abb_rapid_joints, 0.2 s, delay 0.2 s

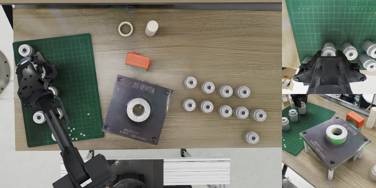R joints 32 28 -5 2 68 114, 331 211 64, 0 0 -100, -99 -12 1, 30. Camera 311 2 866, -5 -5 -100, -1 -100 5
MoveAbsJ [32.0,27.5,-5.2,1.6,67.6,114.0], vmax, fine, tool0;
g_MoveTo 29.6;

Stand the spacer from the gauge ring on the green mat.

MoveAbsJ [32.5,29.3,-4.4,1.7,65.6,114.5], vmax, fine, tool0;
g_MoveTo 0.0;
